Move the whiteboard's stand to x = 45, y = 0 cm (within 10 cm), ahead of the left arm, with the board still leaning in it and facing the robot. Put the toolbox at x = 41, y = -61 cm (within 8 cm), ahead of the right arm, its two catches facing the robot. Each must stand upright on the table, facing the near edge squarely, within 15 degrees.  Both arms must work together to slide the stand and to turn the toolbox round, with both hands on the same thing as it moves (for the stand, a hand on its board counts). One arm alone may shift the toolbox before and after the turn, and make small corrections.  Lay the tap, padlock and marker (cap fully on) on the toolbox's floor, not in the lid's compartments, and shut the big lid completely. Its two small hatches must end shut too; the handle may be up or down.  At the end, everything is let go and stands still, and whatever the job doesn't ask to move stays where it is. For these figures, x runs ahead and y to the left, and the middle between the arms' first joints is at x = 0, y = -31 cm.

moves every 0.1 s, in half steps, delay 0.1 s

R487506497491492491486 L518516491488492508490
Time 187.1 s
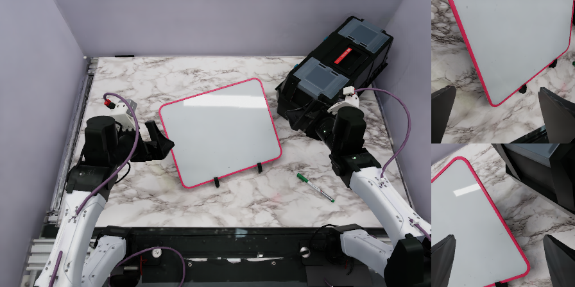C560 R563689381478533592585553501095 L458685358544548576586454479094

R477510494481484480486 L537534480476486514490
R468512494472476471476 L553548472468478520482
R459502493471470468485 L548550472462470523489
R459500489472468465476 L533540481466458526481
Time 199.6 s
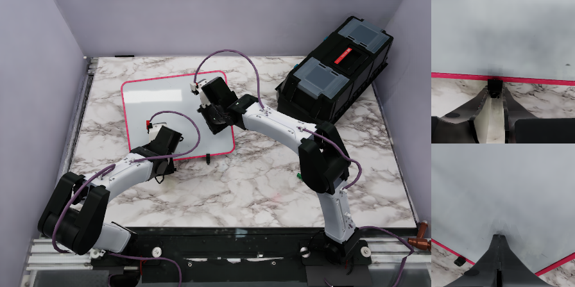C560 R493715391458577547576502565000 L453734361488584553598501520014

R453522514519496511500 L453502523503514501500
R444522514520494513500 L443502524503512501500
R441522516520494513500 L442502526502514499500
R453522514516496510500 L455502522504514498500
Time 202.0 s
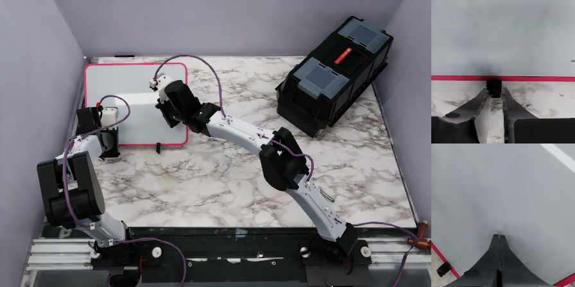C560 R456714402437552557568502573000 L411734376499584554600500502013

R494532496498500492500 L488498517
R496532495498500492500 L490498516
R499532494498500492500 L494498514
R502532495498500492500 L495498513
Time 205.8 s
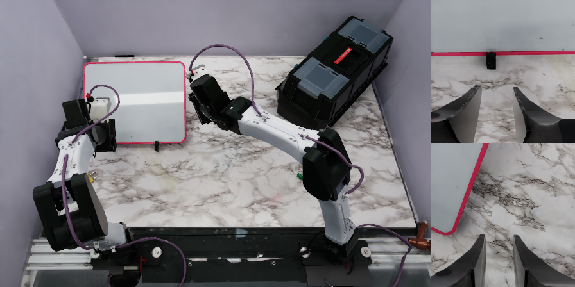C560 R492696396469560574589492544030 L412717375503580560600497499035

R562382503515528522511 L547458499510524497493
R581376502514534520508 L557446503516530497495
R575372503515530522500 L549448505515526499500
R576364505518530522510 L549446505517528498493
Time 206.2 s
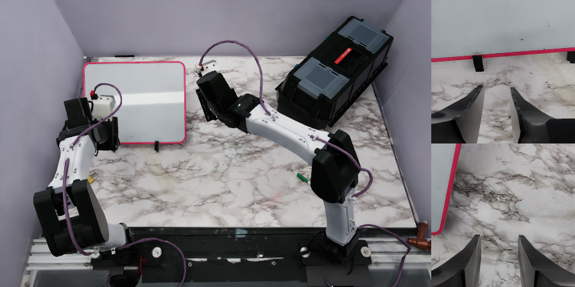C560 R500693397478560577593490534039 L418713376510577563599495491030

R580370503518532522510 L550448507517528498493
R589372501517534521507 L557442508519532497495
R575382499517530521500 L548448507517528498500
R580382501517530521509 L549444509517528498493
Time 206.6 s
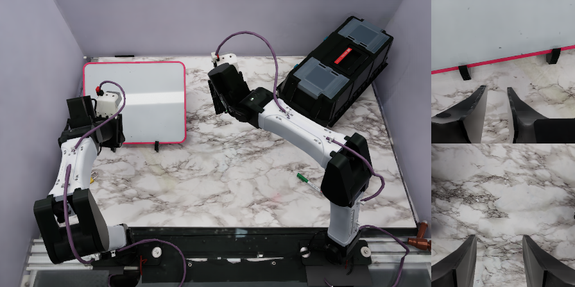C560 R511685398488558581597490521049 L424708377518572567598494480024

R582384500519532520509 L551444508519528497493
R594382501518534518507 L557440508521530498494
R580384501519530520500 L549446505520526499500
R583382501520530519507 L551442508521528498494
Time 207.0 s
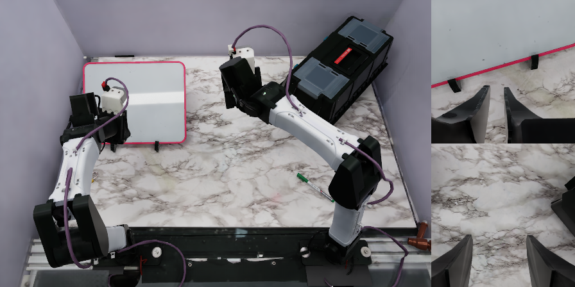C560 R523681398502558582599488507058 L431702379528567569595492470016

R585380505521530521507 L551442513521528498494
R593376508524532522505 L557438516525532497495
R580378505524528522500 L549442514524528499500
R583380506526528521500 L549442514523528497500
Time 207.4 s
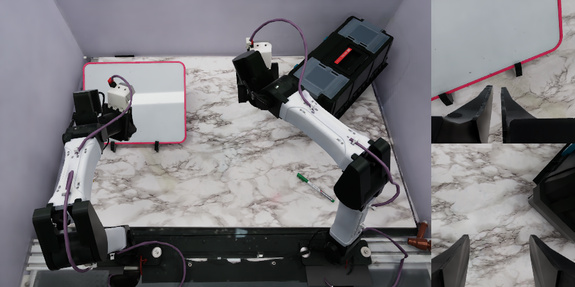C560 R535677400513557581599487494064 L437698380537562570591491460011

R584384508526528521500 L549442514525528497500
R595390511528530520500 L557438516527532496500
R582394509527526518500 L549446514525528497500
R580396510527526518506 L552448515523530497500
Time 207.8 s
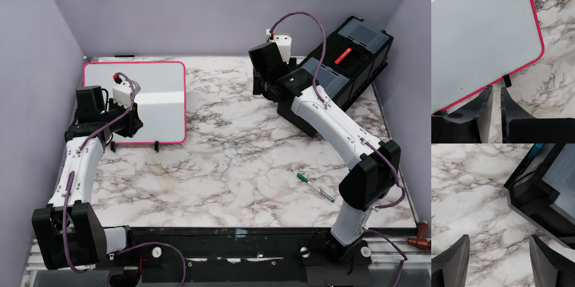C560 R546674403522556580598486483064 L443694382545556570587491451011

R579400510529524517506 L553448516524530495500
R590404516529528517500 L558448518524534495500
R580406514529524517500 L550458516520528495500
R580406514530524516500 L550466516518530496495
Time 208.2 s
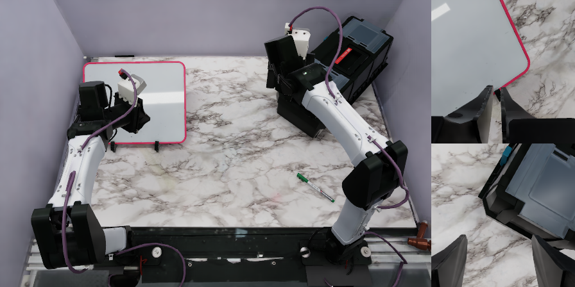C560 R558674406531555577595486471069 L449689384554549568581492442011

R577406516530522516500 L552470515517530494495
R588406521532524515500 L557466516519534493500
R576406518532520515500 L550468516517528494500
R573406522533520513500 L550468516519530493500
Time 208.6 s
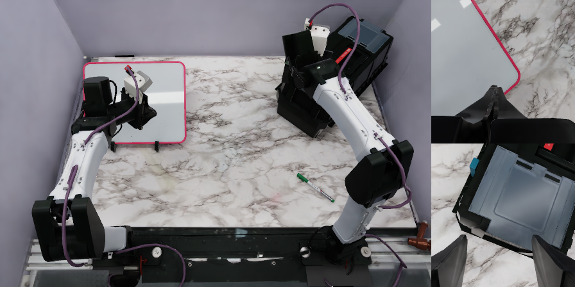C560 R570674408540555573591486461069 L455687386563543564574491433001

R569408526535520512500 L552470515519530493500
R578408531535522512500 L557470516520534490500
R568414529534518510500 L551472513516530492500
R571422532531520509500 L551472513518530491500
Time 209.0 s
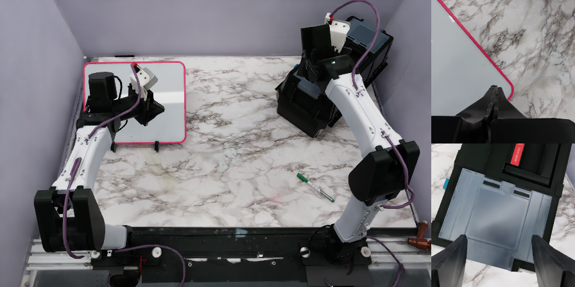C560 R582671411547553571587488451069 L461685389572537558565491425001

R570430534529518506500 L551472513518532491500
R580432541529522506500 L558472514518534491500
R570432533529518506500 L550476511516530492500
R570430533529518504500 L549476509516530492500
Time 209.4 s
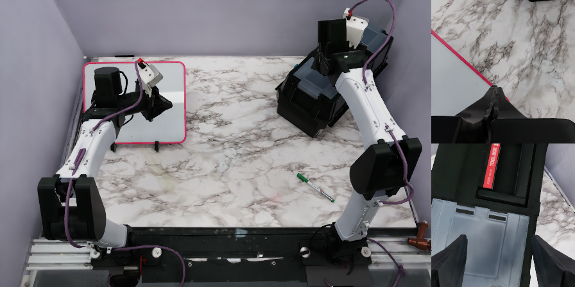C560 R593672415554552566581489443069 L467684391580531551556491418001

R570430533530518503500 L551474508517530489500
R577428538530520503500 L554472511517532489500
R571434532530518501500 L549476509515528490500
R556446528528512502500 L546478507513526491500
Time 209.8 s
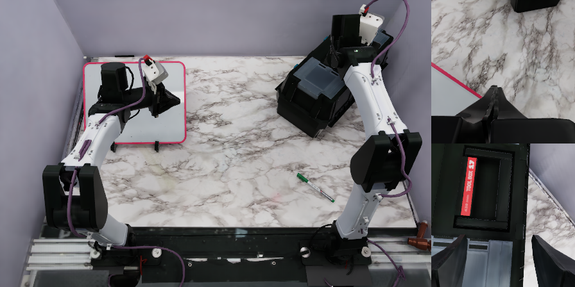C560 R605673419561551561575490435069 L473682394587524542545493411001

R537452524528506502500 L539478503512524492500
R528456524528504502500 L537480502510522493500
R523464524526502503500 L534482501508520494500
R520472522523500502500 L529484499508518494500
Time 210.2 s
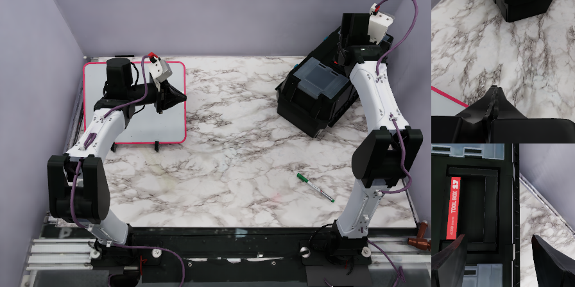C560 R610674421563549561573491432069 L477681395591520536538495407001

R515470522523500502500 L526486498506516495500
R512464521523498502500 L523486497505514496500
R511458522524498504500 L523488497505512496500
R510460520524498504500 L523488497503512496500
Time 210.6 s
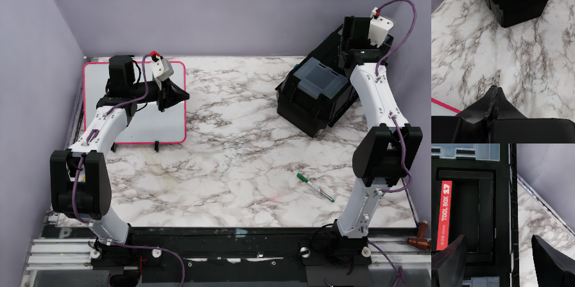C560 R612677422564548560572491431069 L479680396593518533534496406001

R509462518522498505500 L523488497503512496500
R506460517521498503500 L521490497503510496500
R502456517521496503500 L516492497502508499500
R498452514521496503500 L513494494502506499500
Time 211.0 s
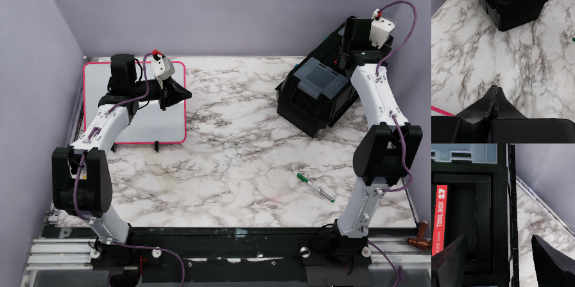C560 R613679423564548560572491431069 L480679396594516531531497405001

R499450512522496505500 L513494494
R499448512522496505500 L513496494
R499448512522496505500 L513496494
R497450508520498504500 L511496495
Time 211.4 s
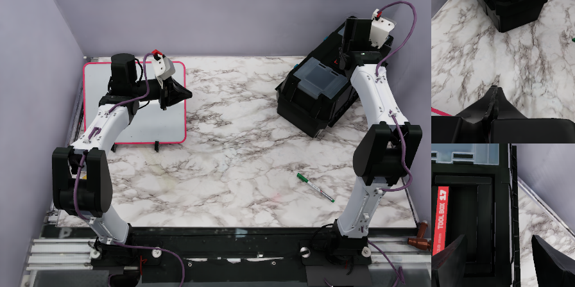C560 R614679424563547561572493431069 L481679396594516530531498405001

R497454504517498503500 L505498497
R496458497513498503500
R498462496510500502500
R499472494507500501500
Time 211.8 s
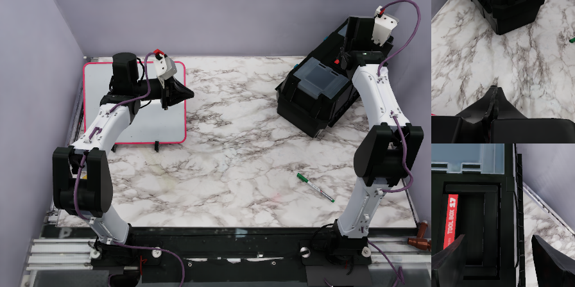C560 R613674424562544565573498432069 L482678396595516528529498404001

R501488497
hold
R501506502
R501506502
